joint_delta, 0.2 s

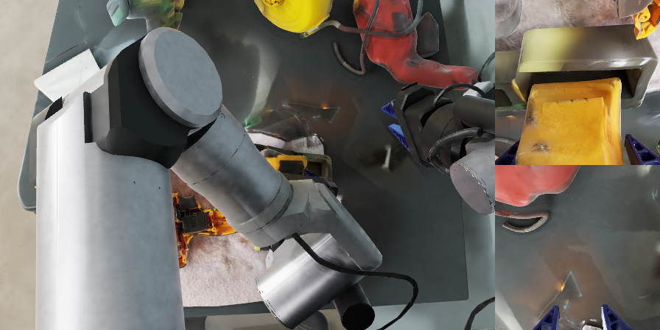R joints -10 -23 20 -127 -11 93 2, 351 -176 118, 45 -1 -89, -78 -48 -39, 31. L joints -85 23 -110 -123 28 85 139, 271 7 102, 47 -7 -88, 14 99 -1, 72. Camera 146 203 874, 17 -19 -97, -4 -98 18

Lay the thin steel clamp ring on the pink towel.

R500500500500500500500501 L506497496509495495499459
